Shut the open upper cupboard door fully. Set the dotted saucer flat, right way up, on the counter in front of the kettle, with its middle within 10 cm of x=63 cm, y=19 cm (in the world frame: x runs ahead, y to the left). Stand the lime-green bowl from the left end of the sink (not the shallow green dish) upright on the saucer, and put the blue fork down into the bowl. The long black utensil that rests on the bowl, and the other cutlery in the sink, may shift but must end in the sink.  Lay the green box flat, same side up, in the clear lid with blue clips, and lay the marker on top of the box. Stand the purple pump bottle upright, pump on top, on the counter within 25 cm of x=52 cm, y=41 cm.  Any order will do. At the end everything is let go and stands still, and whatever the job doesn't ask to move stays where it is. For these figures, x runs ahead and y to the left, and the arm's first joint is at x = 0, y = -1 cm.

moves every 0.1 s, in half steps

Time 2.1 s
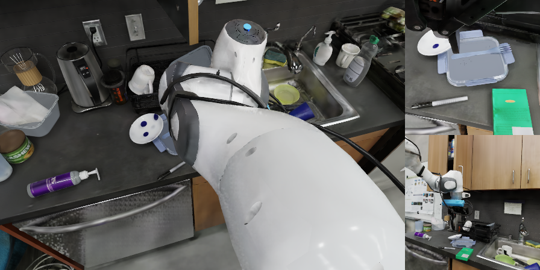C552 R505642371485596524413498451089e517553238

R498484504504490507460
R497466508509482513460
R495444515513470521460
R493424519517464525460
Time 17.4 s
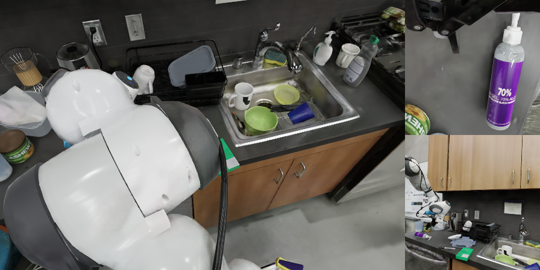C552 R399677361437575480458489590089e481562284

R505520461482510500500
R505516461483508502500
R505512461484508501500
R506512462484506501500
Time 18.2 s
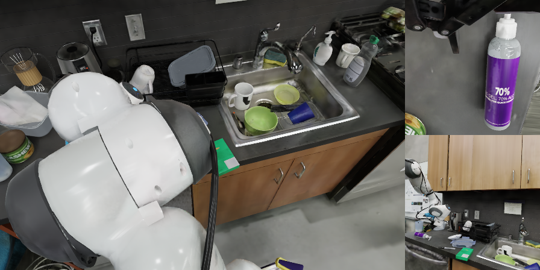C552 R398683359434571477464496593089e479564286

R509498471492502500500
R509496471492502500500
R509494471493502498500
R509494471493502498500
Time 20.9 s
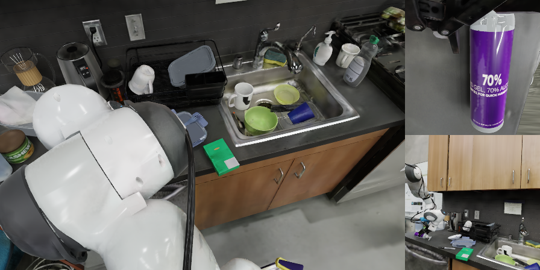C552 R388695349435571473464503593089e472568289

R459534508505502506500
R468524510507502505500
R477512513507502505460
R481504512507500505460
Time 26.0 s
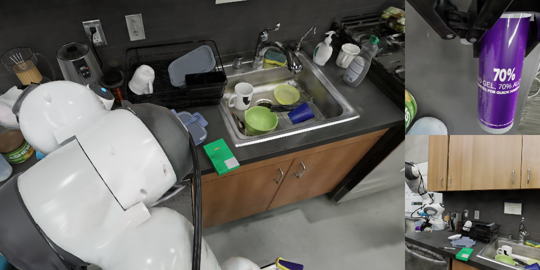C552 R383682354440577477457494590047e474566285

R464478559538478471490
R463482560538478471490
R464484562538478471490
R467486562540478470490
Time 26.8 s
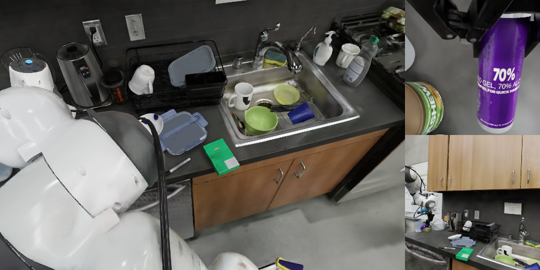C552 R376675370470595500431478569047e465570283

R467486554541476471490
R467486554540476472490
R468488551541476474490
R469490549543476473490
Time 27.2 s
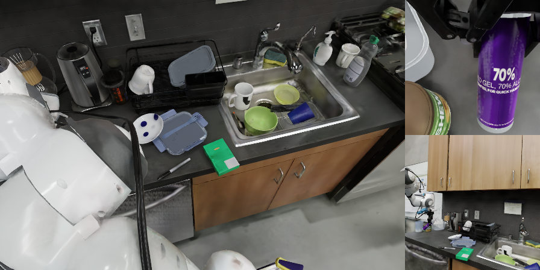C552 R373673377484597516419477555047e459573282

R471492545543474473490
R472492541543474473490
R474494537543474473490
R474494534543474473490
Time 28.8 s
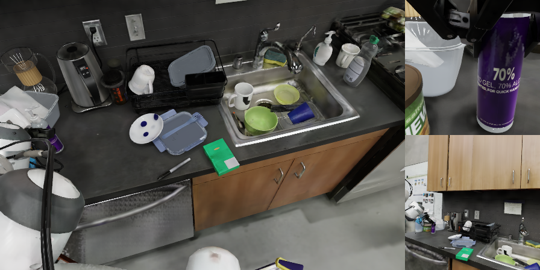C552 R367677391506572569400500509047e441586270

R490510498504496502490
R490516498
R490518495
R490518495
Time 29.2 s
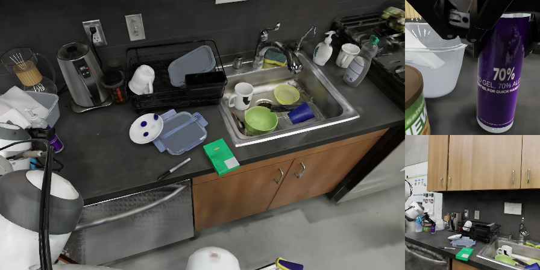C552 R367677391506571570400500509047e441587270

R492518494
R492518494
R492518494
R492518494
R493518495
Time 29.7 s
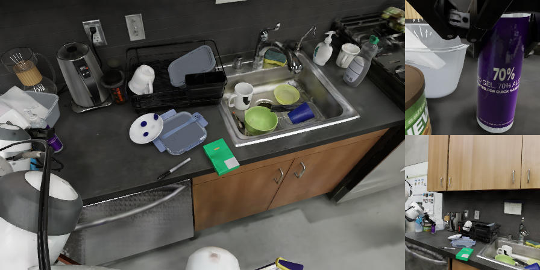C552 R366677391506571571400500508047e441587270

R495518494
R496518493
R497518494
R499518493
R499518493
R499518493
R499518493
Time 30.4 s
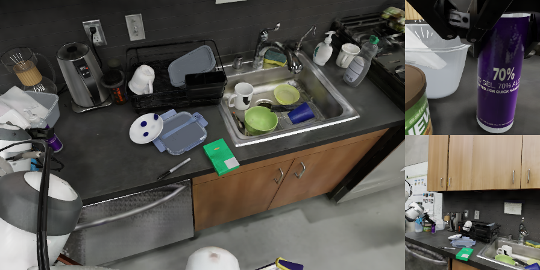C552 R366677391505570571400500507047e440587270

R499512493497498500534
R499506493497498500534
R499506493497498500534
R499502493497500500525
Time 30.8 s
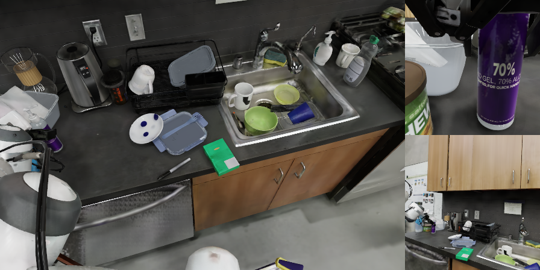C552 R366678391505570571400500507069e440588269

R499472469499500501525
R496444445499500501516
R499414412496498501507
R512394387493500501500
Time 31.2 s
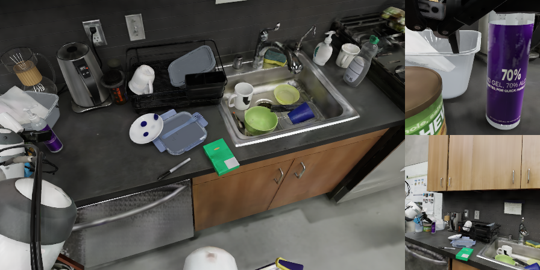C552 R362673386503569573400499506089e441585266

R547412388481496506460
R581440395472492511460
R599470416468490512460
R613492444468488515460
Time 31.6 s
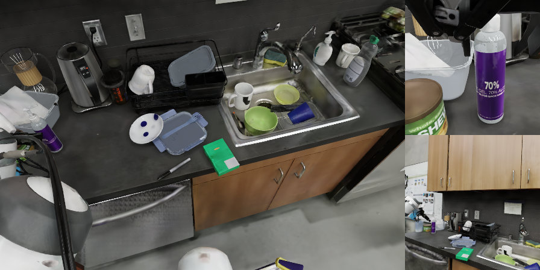C552 R368663375498573568400493505062e451573261

R617504459468484515464
R619508471468482515474
R617508484470480514484
R613504488471480515494
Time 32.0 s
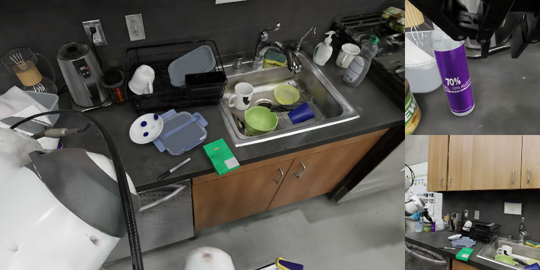C552 R384666377490580559401487501031e463564265

R605502489471482515500
R572498481478484512500
R567496482479484513500
R567496485479484513500
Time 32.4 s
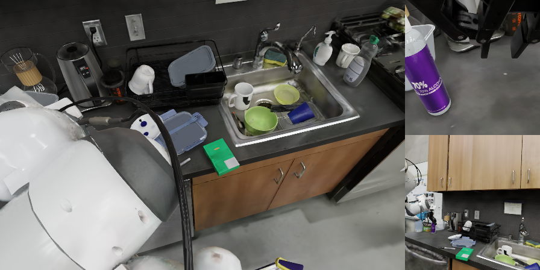C552 R396668379483584551402481498031e473561270

R580500496478484514500
R565494495485486511500
R568490498485486511500
R570492497484484512500
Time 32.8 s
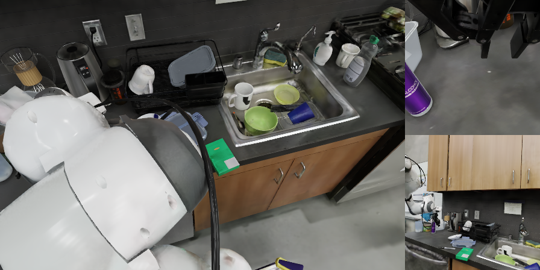C552 R407670383477587544403476497031e478559274

R578494503484482515500
R562490498488484511500
R565488501488484511500
R565490498485484511500
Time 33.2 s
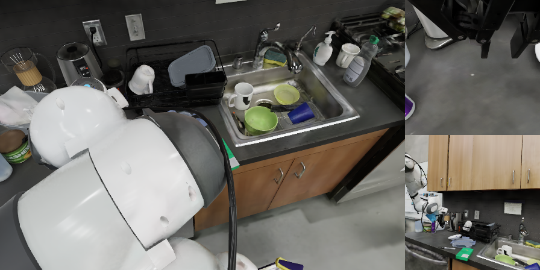C552 R418672387472588538404471496031e482559276

R574492501482482513500
R555488499487484512500
R554484506488484514500
R552484510486484515500
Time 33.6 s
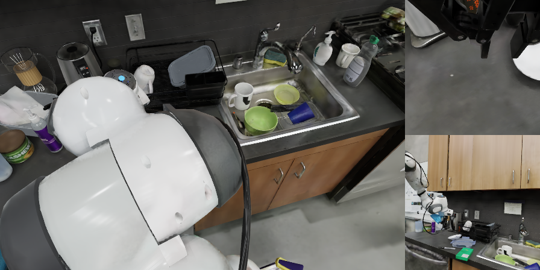C552 R429674390467589531406467495031e486558278

R560486516485482516500
R543482512488484514500
R546484518489486515500
R548488521489486515500
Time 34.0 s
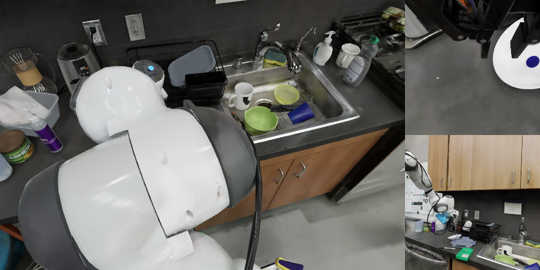C552 R439674393462589524407463494031e488558280

R558494529488484516500
R544494525491486514500
R548496529491486514500
R548496532489486515500
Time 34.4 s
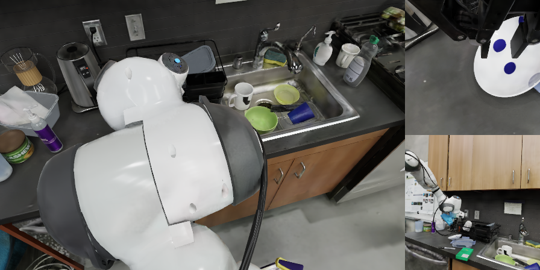C552 R450675396458589517409458493031e490560284

R558498537488484516500
R542494532492486515500
R545494535492488515500
R539494532492488515500
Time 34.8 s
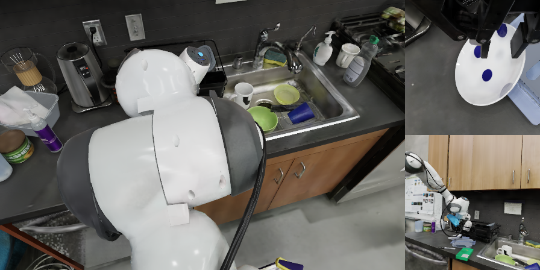C552 R460677401454588510411454494031e491562289

R537494532492486515500
R537492532495488515500
R525490528496488514500
R516488523498490513500
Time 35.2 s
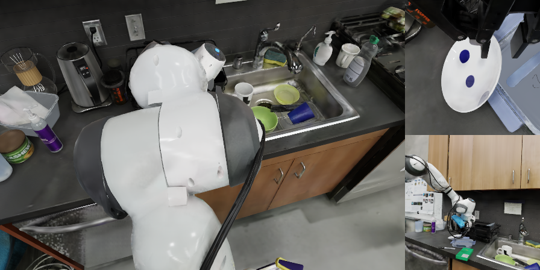C552 R467679404451587505413451494031e492565295

R507486520498490513500
R505484517498490513500
R503484516501490513500
R505484517501490513500
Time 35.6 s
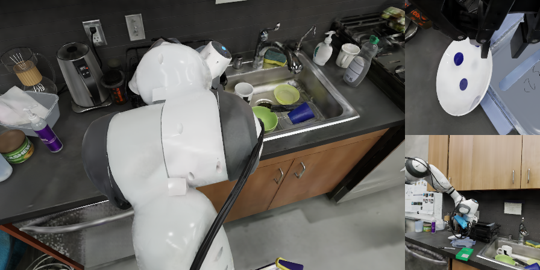C552 R470679406449586503414449494031e492567298

R505484514501490513500
R505482514499492511500
R501482513501492510500
R494480511502492511500
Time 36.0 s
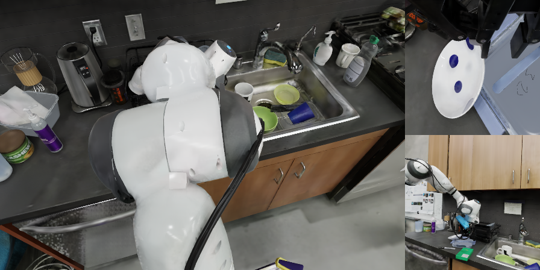C552 R473680407448586501415448494031e493568300

R488480508504492510500
R486478505504492510500
R487478504504492510500
R487478504504494510500
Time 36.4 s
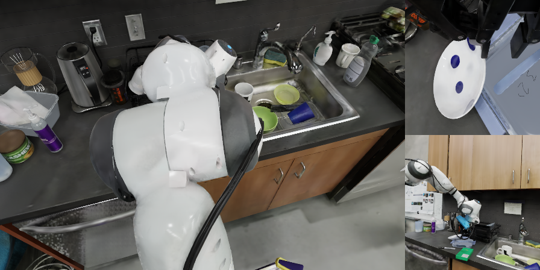C552 R472679407447585500415447492031e493569300

R490480504502494509500
R494488503501496504500
R497494500
hold
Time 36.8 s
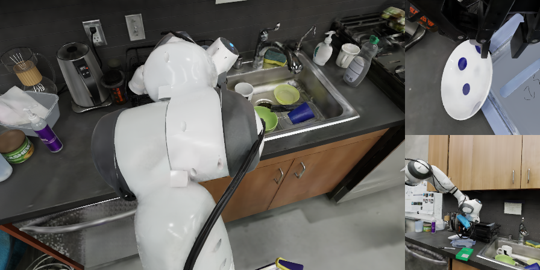C552 R471677408445583500417445490031e493569301

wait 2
R486520499
R473538500
R466550498
R466556501
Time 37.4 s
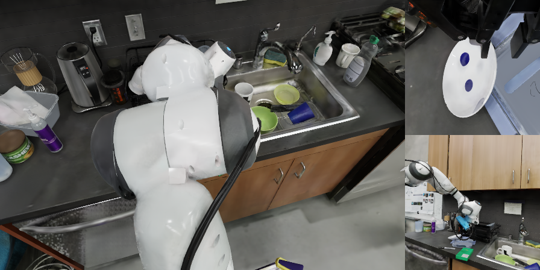C552 R468681407443582499418444490031e492570302

R466558504
R467556505
R473548506503502495500
R477540507503502495500
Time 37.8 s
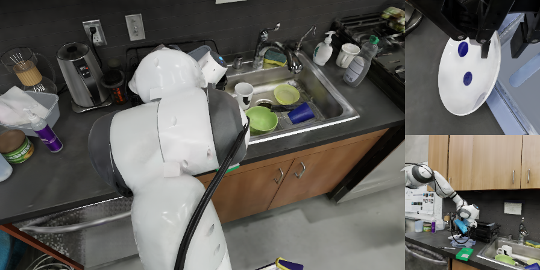C552 R463689407444583498418444491031e490573305

R485528508504502496500
R491516508
R497508508
R500504508
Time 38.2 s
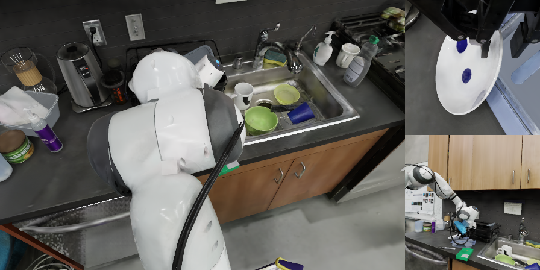C552 R462691407444583498418444490031e489574306

R500504508
R498504507
R498504504503502497470
R499504501501502499470
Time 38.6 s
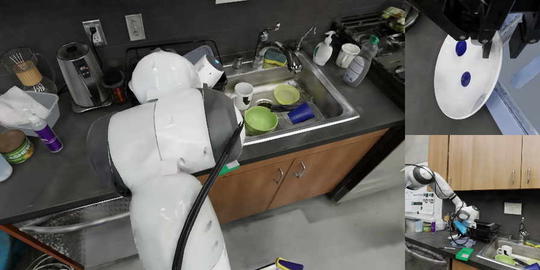C552 R462691408445583500417445490023e489574306

R499504499499502499473
R500502497499502499483
R500502497499502499493
R504504496499502499495
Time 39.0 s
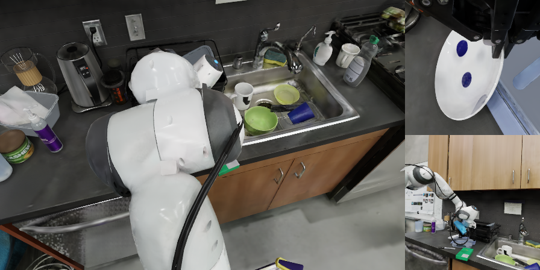C552 R461691408445583500417445490006e489574306

R504504496499502499495
R504504496499502499495
R504504496
R504504496
R504504496
R504504496
R503476497
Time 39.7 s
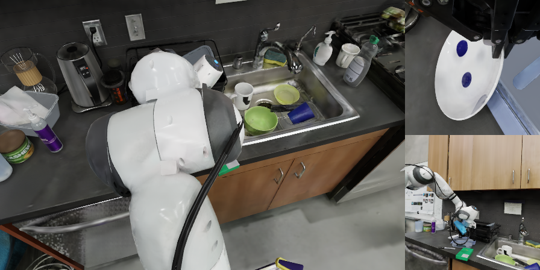C552 R461691408445583500417445491006e489574305

R503450497
R503432497
R503420495
R502432493
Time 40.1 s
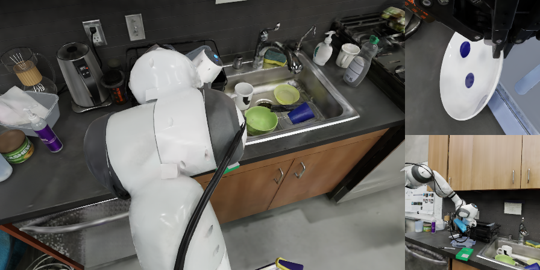C552 R462686409446584502416446492004e489572304

R496444490
R495458486
R495466486497496503496
R495468486497496503496
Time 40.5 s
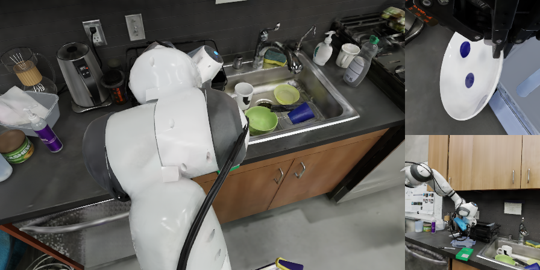C552 R462684409446584502416447492004e489571302

R495468488498496504496
R493468490498496504496
R496476493
R497486494
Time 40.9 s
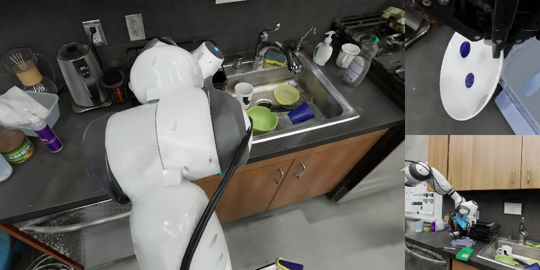C552 R462680408445584501417445491004e490570301

R500498497
R500504500
R500508500
R500506503
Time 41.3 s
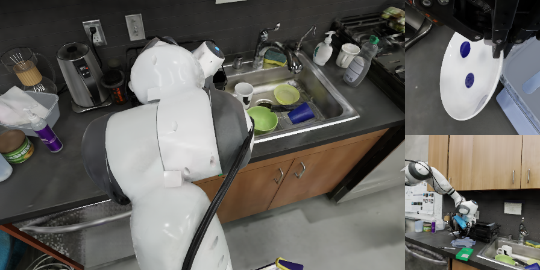C552 R462680407445583500417445491004e490569300

R500504503
R500504506
R500504506
R500504506
R500502506
R500502506
R472508490500502506496
R448514475499506511496
R443514473499506514496
R433516464499510517496
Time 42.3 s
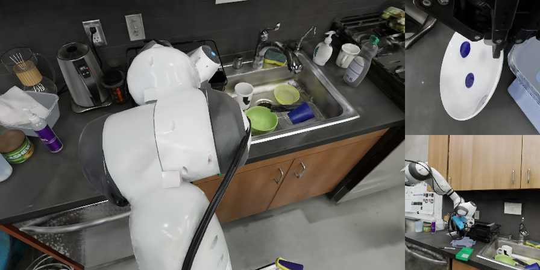C552 R456682404442581499419442493004e489569300

R427514461502512520496
R423510456503512521496
R419508449504512523496
R421504445504512523496
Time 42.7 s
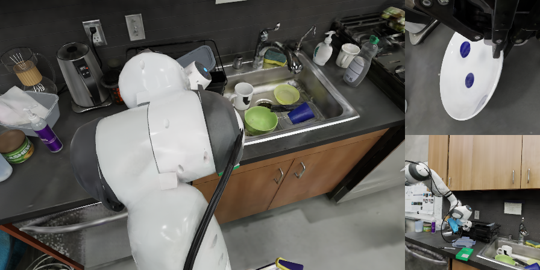C552 R444686399434575501425434498004e487569299

R424502445504514523496
R425502444504514523496
R425502444503514521496
R428504444503514521496
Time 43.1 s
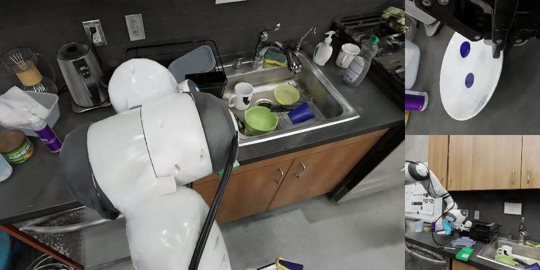C552 R431688391426567504433426503004e486568297

R453498459503510516496
R465508467504510513496
R474512475504510510496
R476518479505510509496
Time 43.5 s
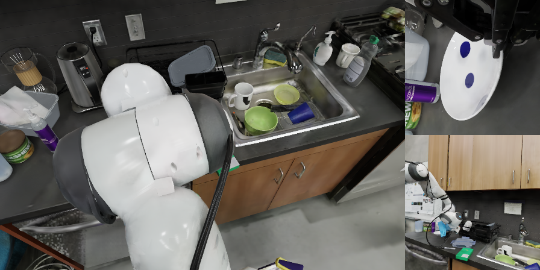C552 R423690386422562505438422506004e484568297

R480520481504508507496
R489524488504506504496
R499528496504506502496
R504528502506504500496
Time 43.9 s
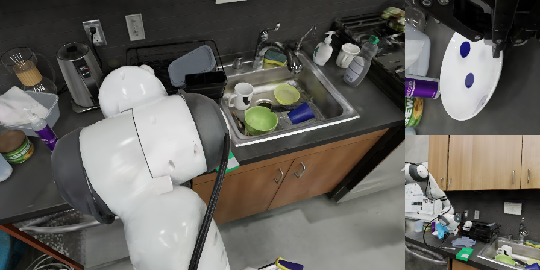C552 R421693384420560506440420506004e484569297

R505528503506504500496
R504522504504504499496
R503522506504504499496
R503520506506504500496
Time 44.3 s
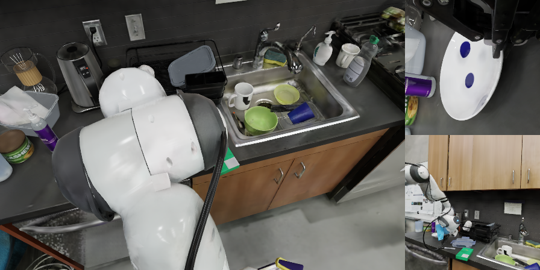C552 R421696383421560506440420506004e483570298

R501522507506504500496
R502518509506504500496
R502514509504504499496
R502512509
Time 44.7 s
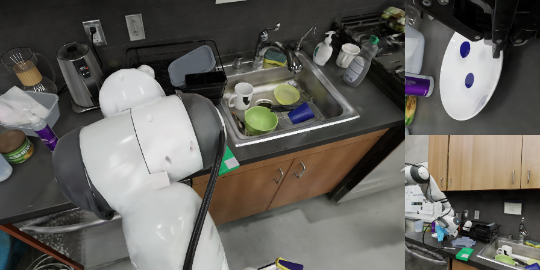C552 R421697383420560507440420506004e482571299

R502510509
R502510509
R502510509
R502510509
R504510507
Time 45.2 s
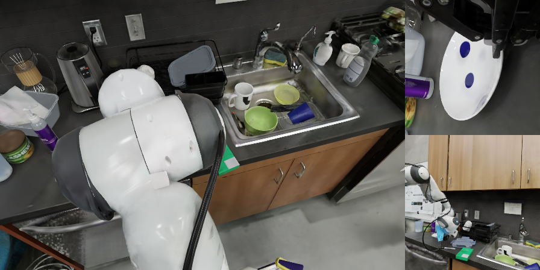C552 R421697384420560508440420506004e482571299

R504510504
R505510503
R505510503
R505508503
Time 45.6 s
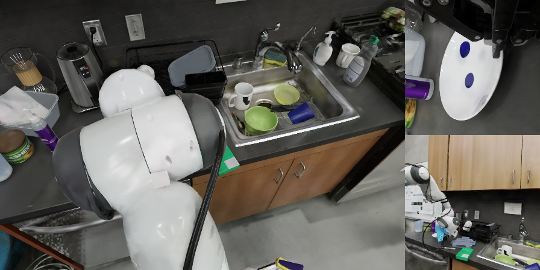C552 R421697384420560509440420505004e482571299

R505508503
R504508502
R504508502
R504508499
R504508499
R504508499
R504508499
R504508499
R504508499
R504508499
R504508499499500499516
R504508499499500499516
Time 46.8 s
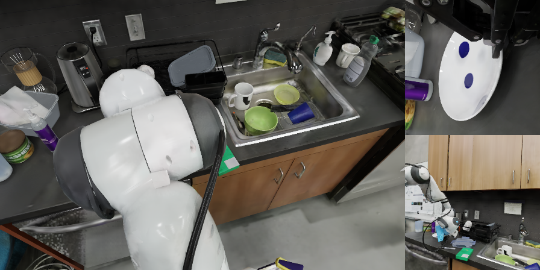C552 R421697385421560509440420505010e483571299

R503506497500500500515
R500500500500500500506
R500500500
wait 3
R521482497
R543464494
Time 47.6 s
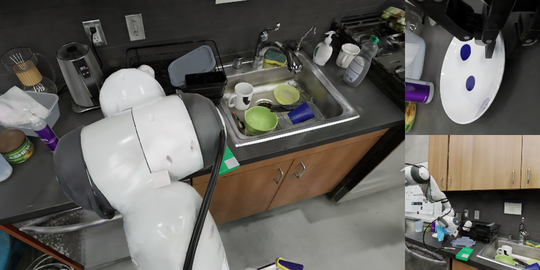C552 R422697386421560510440420505021e483571299

R568452498502494496506
R588442499503488492506
R581438494503486492500
R580434493502482490500
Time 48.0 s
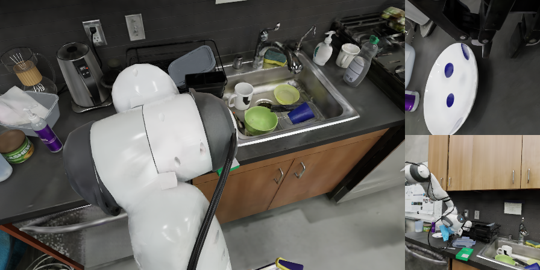C552 R435695390425566510434425500027e486569299

R571430492502478490500
R571426495503476489500
R548430494502480496500
R550430496502480496500
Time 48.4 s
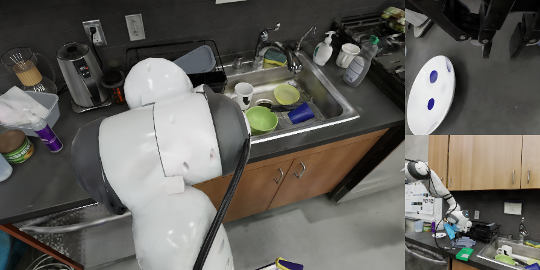C552 R447692392431572506428431491027e490567298

R555432496502478493500
R568432501503476489500
R551436497502480493500
R554436497500480494500
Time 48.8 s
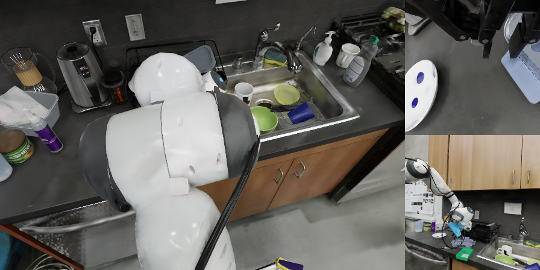C552 R458688396437577503423438482027e492567298

R558438496500478492500
R569438499502476487500
R554442497500480492500
R557448497502478493500
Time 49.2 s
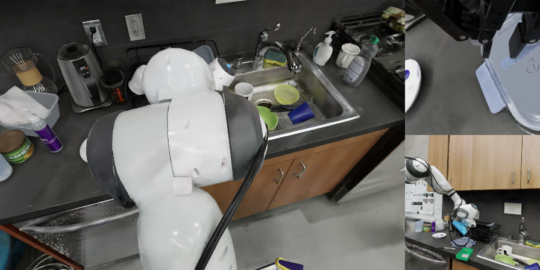C552 R469685399444583501420446474027e494567298

R562454498502476490500
R576458501503472489500
R561460499502476490500
R564468502502476490500
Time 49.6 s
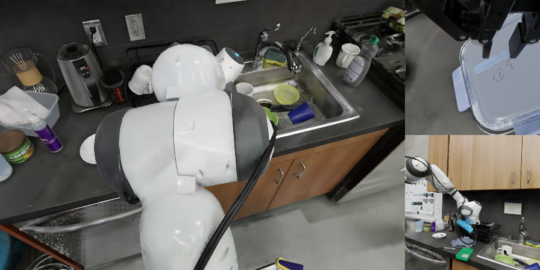C552 R480683401451587499419454465027e496567299

R566474505502474487500
R576478507502472485500
R559478503501476489500
R563480505501476489500
